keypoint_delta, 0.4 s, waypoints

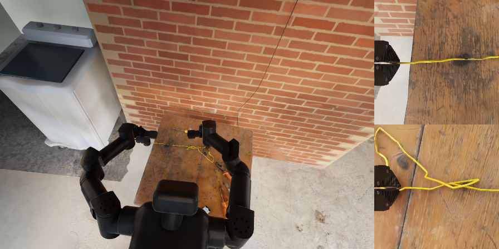R 174 1305 697, 12 99 0, 1 0 100, 2. L -241 1304 721, 14 96 23, -15 25 -96, 2. Camera 1323, 2 83 56, 100 -2 0

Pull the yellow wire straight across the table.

R535498503499500503500500494 L500500500501499504499501496
